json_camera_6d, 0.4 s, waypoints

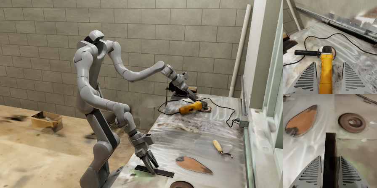R 76 429 1425, 51 85 13, -32 32 -89, 56. L 428 4 2125, 66 57 49, 37 32 -87, 84. Camera 911, 0 -94 -34
{"right": {"position": [0.076, 0.429, 1.425], "rotation": [0.801, -0.409, -0.436, -0.320, 0.324, -0.891], "gripper": 0.056}, "left": {"position": [0.428, 0.004, 2.125], "rotation": [0.651, -0.759, 0.002, 0.375, 0.319, -0.871], "gripper": 0.084}}

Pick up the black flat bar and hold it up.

{"right": {"position": [0.076, 0.429, 1.426], "rotation": [0.800, -0.408, -0.439, -0.325, 0.321, -0.890], "gripper": 0.017}, "left": {"position": [0.428, 0.005, 2.125], "rotation": [0.651, -0.759, 0.002, 0.374, 0.318, -0.871], "gripper": 0.086}}
